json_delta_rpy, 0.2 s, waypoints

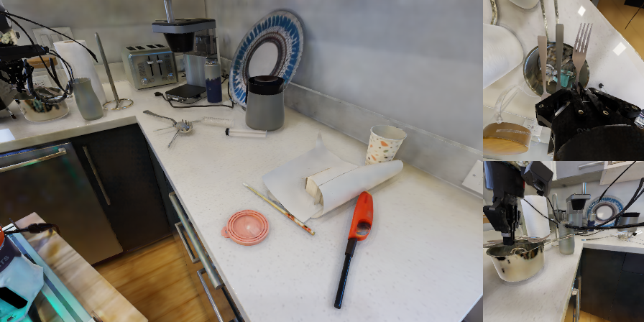R 352 657 135, -4 21 -98, -99 -11 2, 10. Camera 71 -605 410, 68 47 -56, 56 -83 -2

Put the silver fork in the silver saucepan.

{"arm": {"position": {"x": 3.8, "y": 1.6, "z": -19.1}, "rotation": {"roll": -1.5, "pitch": -0.9, "yaw": -1.0}, "grip": 0.00}}
